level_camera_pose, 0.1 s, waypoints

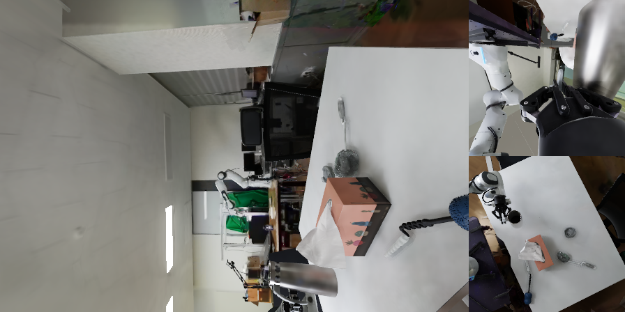R 798 153 271, -89 -6 -45, 45 2 -89, 12. Camera 368, 95 -7 -32, 8 100 0
R700538318411494455545502411012

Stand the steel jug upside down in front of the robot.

R700538315411495454541536416000
